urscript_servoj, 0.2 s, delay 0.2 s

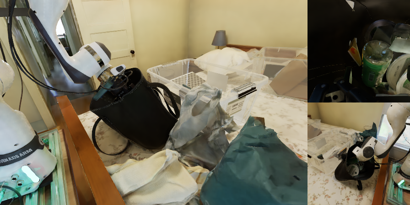R joints -11 5 27 -152 -81 140 52, 443 26 164, 39 -52 -76, -44 62 -65, 85. Camera 193 -550 544, 45 75 -49, 84 -53 -5
servoj([-0.1963, 0.0820, 0.4739, -2.6512, -1.4110, 2.4464, 0.9036])
rq_move(6)

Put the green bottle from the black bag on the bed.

servoj([-0.2055, 0.0932, 0.4732, -2.6509, -1.4269, 2.4658, 0.9209])
rq_move(7)
